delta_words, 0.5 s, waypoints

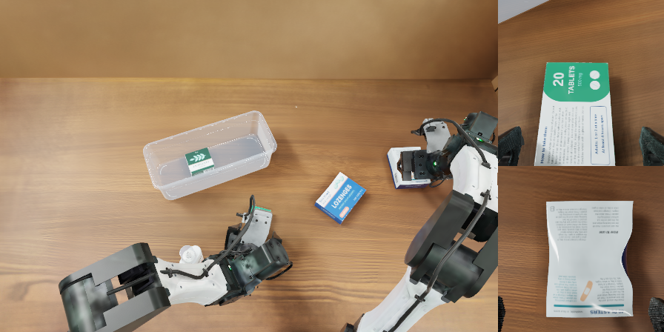R 424 814 430, -3 91 42, 100 1 6, 92. L 28 875 284, 18 63 76, 97 1 -24, 78. Camera 903, 1 88 47, 100 -1 0

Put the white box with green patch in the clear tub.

R right 0 tipaway 0 open 1 L left 1 down 11 away 6 tipnear 1 cw 1 tipleft 1 close 10
